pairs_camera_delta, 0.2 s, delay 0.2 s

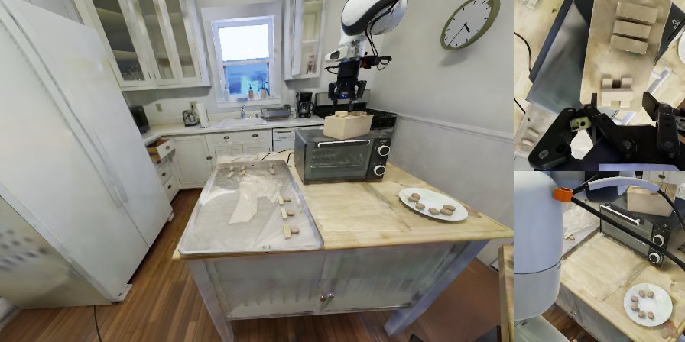R 360 -264 667, 7 89 45, 53 35 -77, 66. Camera 428, -7 -88 -47

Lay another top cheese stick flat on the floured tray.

position x=+2 y=+12 z=+7 rotation rx=+1.0 ry=+0.0 rz=+0.3 grip=+1
